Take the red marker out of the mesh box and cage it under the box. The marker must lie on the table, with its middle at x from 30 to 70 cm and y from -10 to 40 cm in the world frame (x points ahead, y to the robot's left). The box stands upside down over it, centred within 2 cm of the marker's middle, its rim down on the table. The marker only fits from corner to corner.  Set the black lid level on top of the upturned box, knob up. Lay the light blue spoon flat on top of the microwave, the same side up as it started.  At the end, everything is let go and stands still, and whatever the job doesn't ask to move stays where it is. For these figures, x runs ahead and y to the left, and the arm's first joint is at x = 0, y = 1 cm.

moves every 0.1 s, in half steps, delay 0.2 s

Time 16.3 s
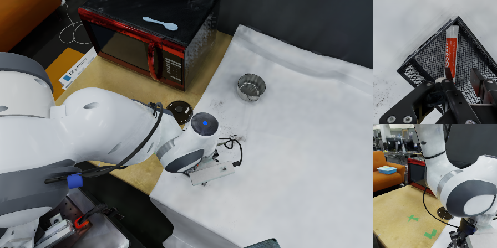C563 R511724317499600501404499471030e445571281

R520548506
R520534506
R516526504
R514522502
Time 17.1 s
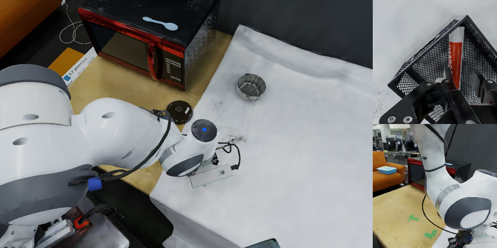C563 R512730318499600501404500471030e448577282

R508512502500500500469
R504504502500500500472
R502498500500500500482
R500496498500500502483
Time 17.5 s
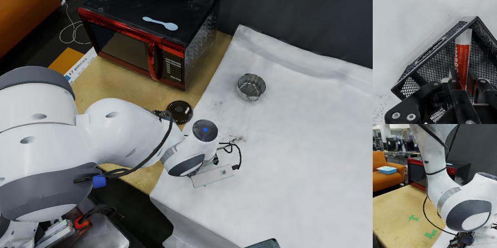C563 R514732318500600500404500471016e448579283

R498496498500500502483
R488490496
R480484492
R474460488
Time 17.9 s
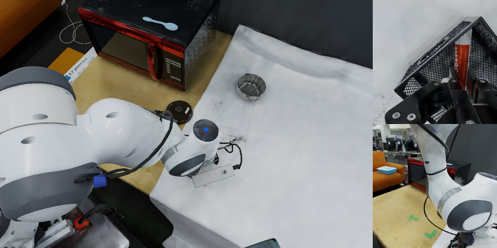C563 R514732318500600500404500471016e448578283

R468436486
R468402486
R470376486
R458364497
R444364505
R406384531500500508490
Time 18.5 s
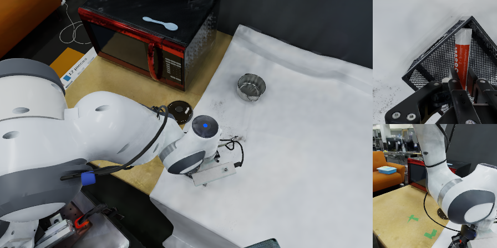C563 R515722318503600500404503471016e445571283

R377404556500500508490
R357432566498486508490
R353452568498474506490
R371472554498452504490
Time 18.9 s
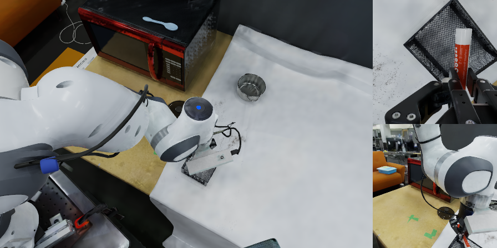C563 R503709329501600501405502467016e438560284

R390484537498436502490
R408494523500424502490
R420498517500416502490
R424500519502412502490
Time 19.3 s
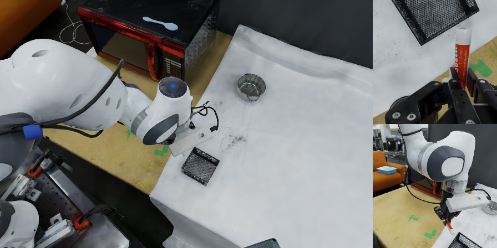C563 R490710337500600500416500445016e434557287

R424500523502412502490
R424502527502410502490
R424506527504410502490
R426510529504410502490
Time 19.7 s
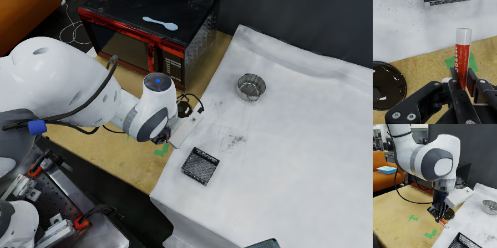C563 R481712341500600498447499415016e434557288

R426512529504410504490
R430518529504416504490
R434524529504420504490
R448542521504438504490
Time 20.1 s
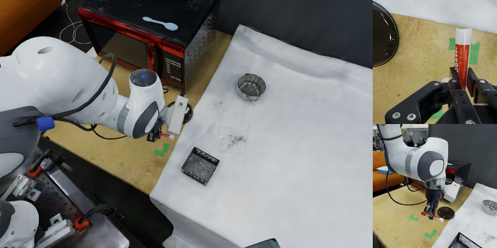C563 R472714347501600498487498401016e434558289

R460558513502454502490
R476570508502472502490
R490576504502482502490
R498566504502490502490
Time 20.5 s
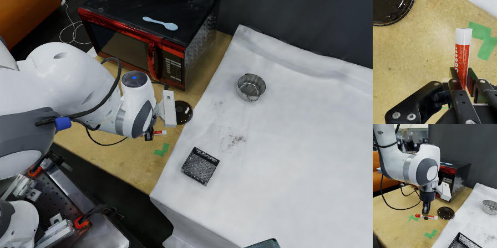C563 R465723349500600498513499401016e437564293

R502554504504492500490
R504536506504494500490
R504522506
R502506506
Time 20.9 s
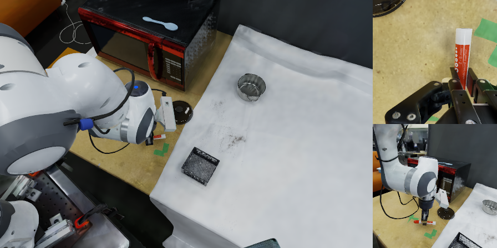C563 R464732349499600499515499401016e440570296

R502498506
R500492504
R498492502
R498492500
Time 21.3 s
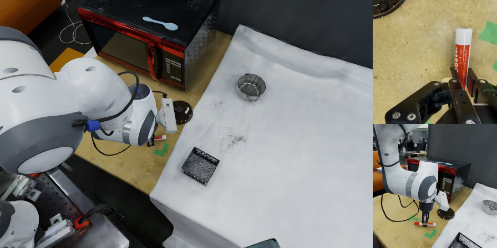C563 R465734349499600499515499401016e440572296

R496492500
R496492500
R496494498
R496494496
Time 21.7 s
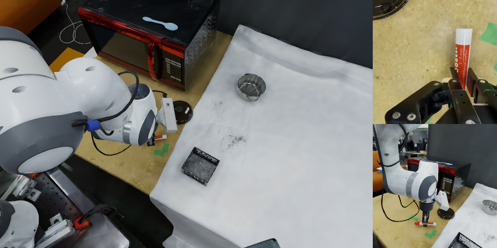C563 R465733350499600500516500401016e440572296

R496494496
R496494494
R498494494
R498494496
